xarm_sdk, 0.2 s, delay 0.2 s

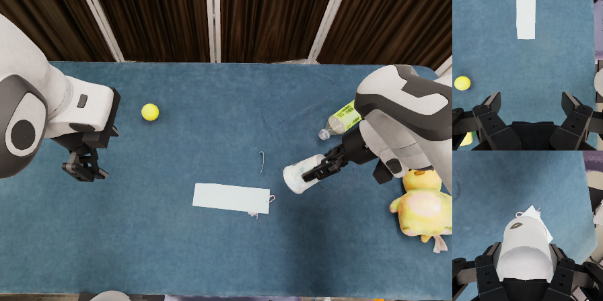R 388 -206 156, -22 57 -79, -69 49 54, 60. L 332 228 297, -2 -13 -99, -100 0 2, 79. Camera 137 -21 859, 37 3 -93, 10 -99 0
right.set_servo_cartesian([388.3, -206.3, 155.7, 145.8, 16.2, -136.2])
right.set_gripper_position(596)
left.set_servo_cartesian([331.8, 227.7, 296.6, 178.6, -7.6, -89.7])
left.set_gripper_position(788)

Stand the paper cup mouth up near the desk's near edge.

right.set_servo_cartesian([379.3, -159.0, 201.5, 119.2, 20.5, -152.5])
right.set_gripper_position(600)
left.set_servo_cartesian([352.9, 158.4, 288.7, 177.5, -33.0, -90.6])
left.set_gripper_position(790)
